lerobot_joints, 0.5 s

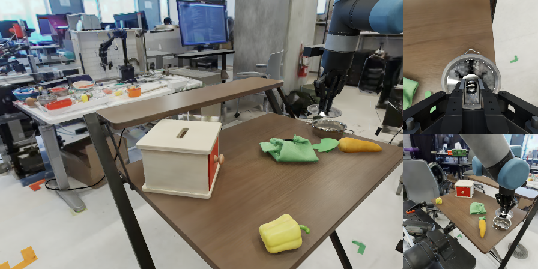R joints -210 -49 97 -144 -89 -18, 645 -207 97, 10 -3 -99, -20 -98 1, 16. Camera 354 556 322, 69 -61 -39, -68 -73 -4
{"j1.pos": -209.6, "j2.pos": -49.4, "j3.pos": 97.3, "j4.pos": -143.6, "j5.pos": -88.8, "j6.pos": -18.3, "grip.pos": 19}

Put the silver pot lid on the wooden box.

{"j1.pos": -198.4, "j2.pos": -53.1, "j3.pos": 94.1, "j4.pos": -135.2, "j5.pos": -89.6, "j6.pos": -18.7, "grip.pos": 1}
